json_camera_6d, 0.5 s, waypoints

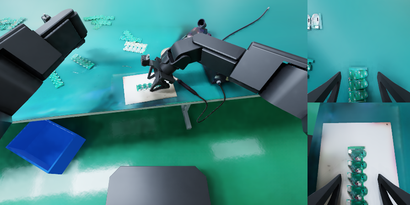R -10 -78 558, -60 49 64, -17 -86 49, 62. L -371 -234 612, -42 19 89, 55 -73 41, 61. Base. Camera 460, 0 -50 -87
{"right": {"position": [-0.010, -0.078, 0.558], "rotation": [-0.785, -0.179, -0.594, -0.174, -0.856, 0.488], "gripper": 0.062}, "left": {"position": [-0.371, -0.234, 0.612], "rotation": [-0.724, -0.660, -0.201, 0.550, -0.727, 0.411], "gripper": 0.061}, "base": [0.000, 0.000, 0.000]}

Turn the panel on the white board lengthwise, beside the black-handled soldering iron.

{"right": {"position": [-0.011, -0.076, 0.556], "rotation": [-0.782, -0.175, -0.598, -0.183, -0.853, 0.489], "gripper": 0.027}, "left": {"position": [-0.372, -0.235, 0.611], "rotation": [-0.722, -0.661, -0.203, 0.549, -0.727, 0.412], "gripper": 0.062}, "base": [0.000, 0.000, 0.000]}
